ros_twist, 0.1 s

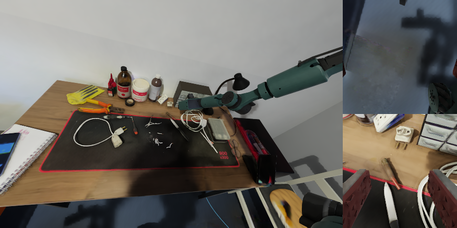R 743 -373 143, 63 1 -78, 0 -100 -1, 44. L 393 407 -328, 29 0 -96, 2 -100 0, 86. Base. Head -28 52. Camera 389 -21 558, 54 -44 -72, -37 -89 27

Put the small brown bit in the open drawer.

right_twist: {linear: {x: 0.064, y: 0.130, z: -0.180}, angular: {x: 0.10, y: 0.09, z: 1.08}}
right_gripper: {position: 0.044}
left_twist: {linear: {x: 0.000, y: 0.000, z: 0.000}, angular: {x: 0.00, y: 0.00, z: 0.00}}
left_gripper: {position: 0.086}
cmd_vel: {linear: {x: 0.000, y: 0.000}, angular: {z: 0.00}}
head: {pan: 0.00, tilt: 0.00}
